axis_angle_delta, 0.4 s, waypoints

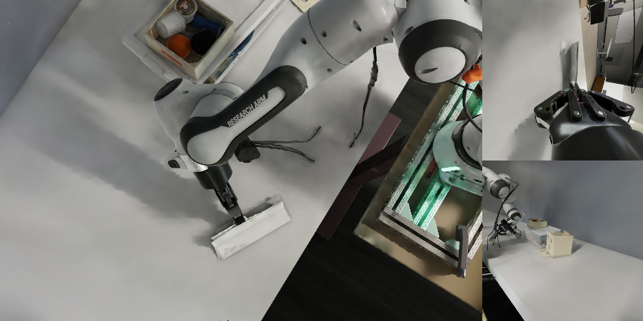R 438 -367 33, 39 70 -60, 30 52 80, 8. Camera 450 -354 1221, -10 -6 -99, -54 84 0

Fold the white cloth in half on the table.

position: -0.4 -0.6 -0.4; rotation: -0.99 -0.11 0.05 1.1; gripper: 2.5
